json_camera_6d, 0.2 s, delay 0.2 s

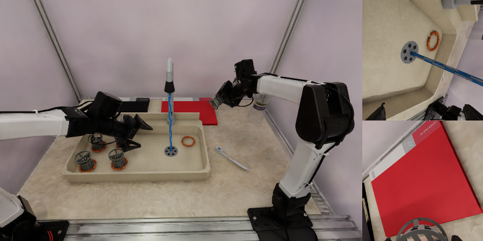R 190 -107 825, -35 10 93, 74 64 21, 45. L -141 62 661, 67 29 68, 57 -79 -22, 77. Camera 638, 2 -75 -66
{"right": {"position": [0.190, -0.107, 0.825], "rotation": [0.572, -0.764, 0.298, 0.742, 0.637, 0.208], "gripper": 0.045}, "left": {"position": [-0.141, 0.062, 0.661], "rotation": [-0.478, -0.534, 0.698, 0.566, -0.794, -0.219], "gripper": 0.077}}

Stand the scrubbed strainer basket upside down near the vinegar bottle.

{"right": {"position": [0.239, -0.107, 0.874], "rotation": [0.573, -0.795, 0.198, 0.816, 0.576, -0.050], "gripper": 0.000}, "left": {"position": [-0.178, 0.064, 0.653], "rotation": [-0.504, -0.549, 0.667, 0.711, -0.702, -0.041], "gripper": 0.078}}
